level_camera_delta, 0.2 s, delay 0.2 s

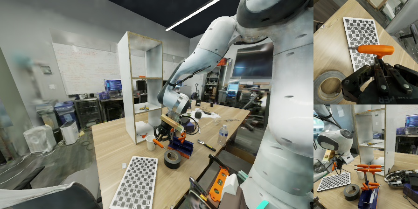R -5 384 481, -54 80 -28, -84 -45 31, 7. Camera 597, 0 27 96, 100 0 0

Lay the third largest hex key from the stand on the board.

R443548489556443484493
